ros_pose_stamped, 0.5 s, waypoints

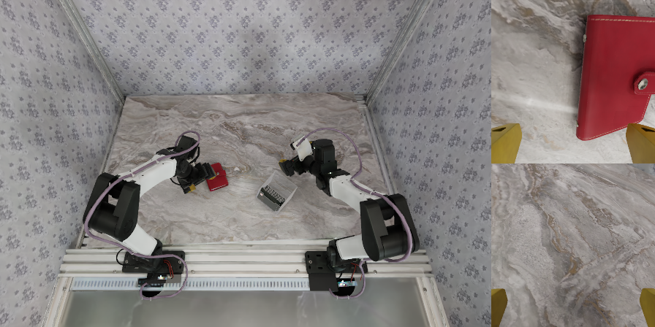R 364 -179 103, 71 42 -56, 57 -81 12, 93. L 279 160 42, 15 -29 -94, 41 -85 33, 71. Camera -167 -1 955, 50 0 -87, 0 -100 0
right_pose: {position: {x: 0.3638, y: -0.1788, z: 0.1033}, orientation: {x: -0.834, y: -0.291, z: -0.460, w: 0.091}}
right_gripper: {position: 0.0930}
left_pose: {position: {x: 0.2790, y: 0.1596, z: 0.0417}, orientation: {x: 0.961, y: 0.220, z: 0.042, w: 0.162}}
left_gripper: {position: 0.0710}

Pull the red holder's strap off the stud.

right_pose: {position: {x: 0.3543, y: -0.0873, z: 0.1044}, orientation: {x: -0.761, y: -0.486, z: -0.390, w: 0.180}}
right_gripper: {position: 0.0340}
left_pose: {position: {x: 0.3047, y: 0.1549, z: 0.0536}, orientation: {x: 0.928, y: 0.178, z: 0.063, w: 0.320}}
left_gripper: {position: 0.0532}
